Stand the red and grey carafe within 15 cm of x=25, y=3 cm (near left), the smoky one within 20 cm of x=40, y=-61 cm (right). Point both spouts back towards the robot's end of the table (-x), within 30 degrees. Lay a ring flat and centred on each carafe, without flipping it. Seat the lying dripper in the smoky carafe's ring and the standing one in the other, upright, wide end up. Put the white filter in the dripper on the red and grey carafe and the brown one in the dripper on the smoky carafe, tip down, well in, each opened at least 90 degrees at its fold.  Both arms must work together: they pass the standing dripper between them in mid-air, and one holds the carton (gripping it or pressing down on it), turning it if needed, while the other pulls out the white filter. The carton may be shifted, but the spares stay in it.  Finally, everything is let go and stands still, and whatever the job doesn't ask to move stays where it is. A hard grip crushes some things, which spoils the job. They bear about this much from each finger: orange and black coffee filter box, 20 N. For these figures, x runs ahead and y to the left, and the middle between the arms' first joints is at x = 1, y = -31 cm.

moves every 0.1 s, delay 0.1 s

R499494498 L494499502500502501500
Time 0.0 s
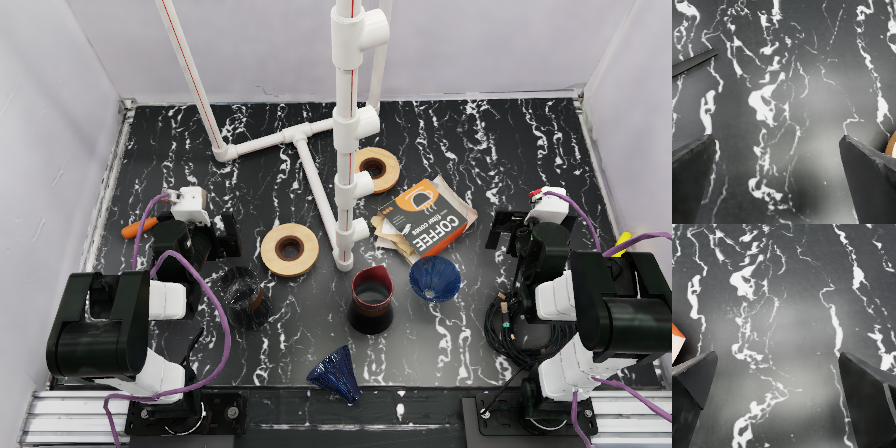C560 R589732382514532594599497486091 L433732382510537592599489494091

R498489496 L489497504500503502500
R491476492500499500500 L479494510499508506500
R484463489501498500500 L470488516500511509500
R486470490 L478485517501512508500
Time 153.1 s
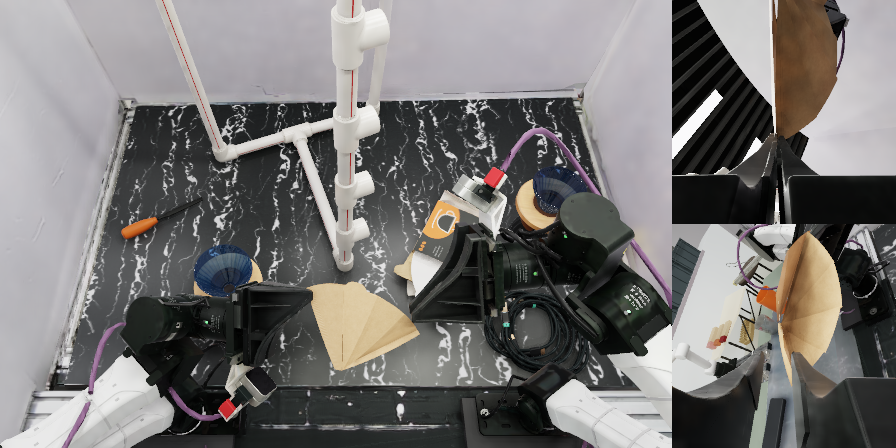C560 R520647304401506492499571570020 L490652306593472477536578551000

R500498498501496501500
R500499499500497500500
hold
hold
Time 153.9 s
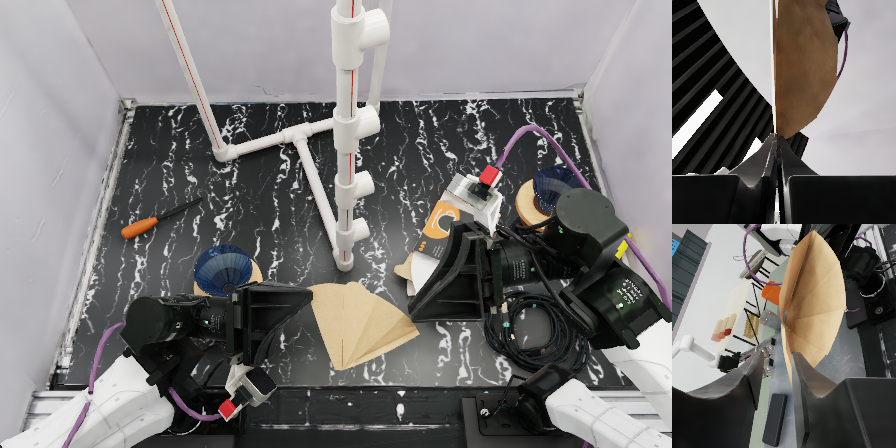C560 R520647304401505488495571570020 L490652306593472477536578551000

R500498499
R497498500501499500500
R493498501
R487498501
R483497501501498500500
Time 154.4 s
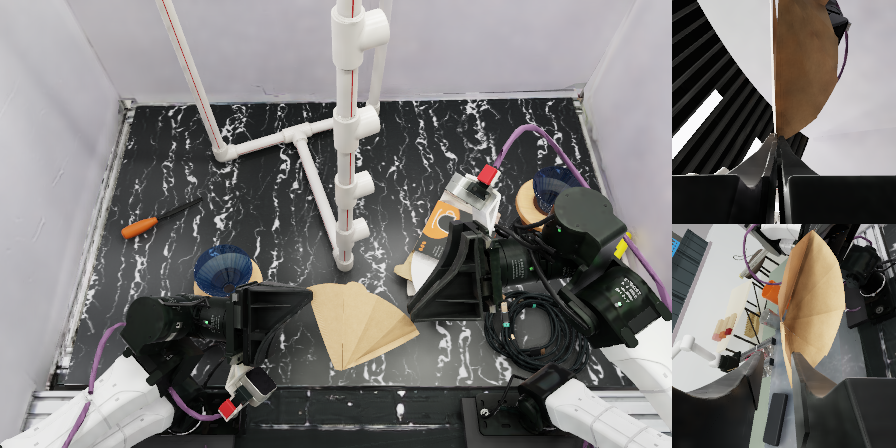C560 R519647304401506486495572569020 L490652306593472477536578551000

R482495501
R487494503503501502500
R489494503503502502500
R490494502503502502500
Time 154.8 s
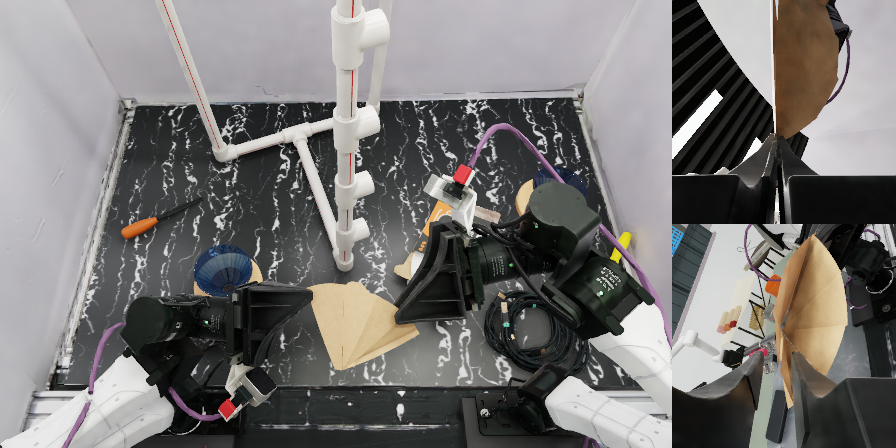C560 R514648304402507483494573568020 L490652306593472477536578551000

R489494500502502502500
R489494500502502502500
R492493500502502502500
R492494501502503502500
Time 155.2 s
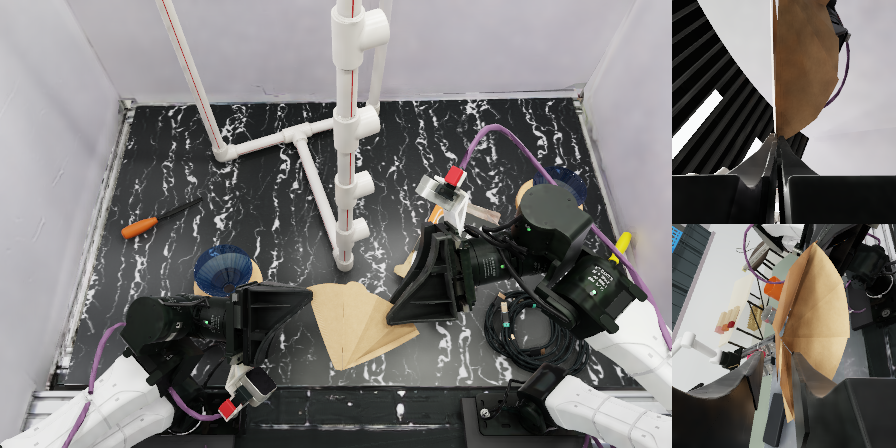C560 R512648303402507483493572569020 L490652306593472477536578551000

R492494502501503501500
R494494501
R496494502
R498493501
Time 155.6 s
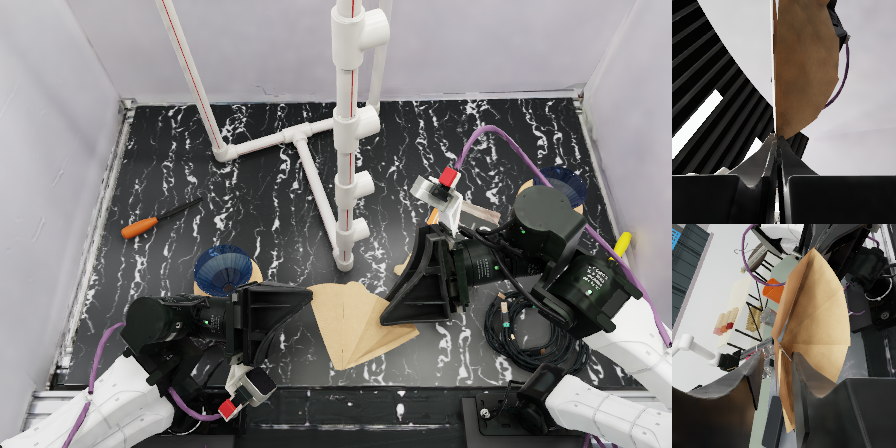C560 R510648304402507484494572569020 L490652306593472477536578551000

R498494501
R499493500
R499494499
R499496499
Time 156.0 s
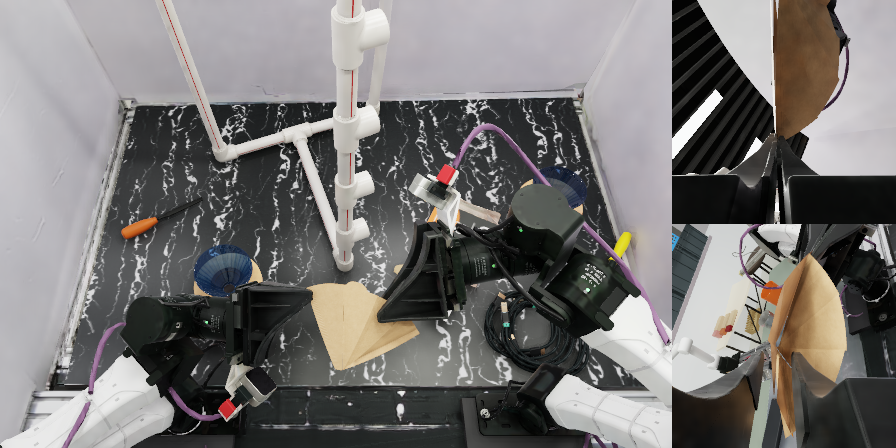C560 R510648304401507485495572569020 L490652306593472477536578551000

R500498500
hold
R500499500501500501479
R500499500501499501479
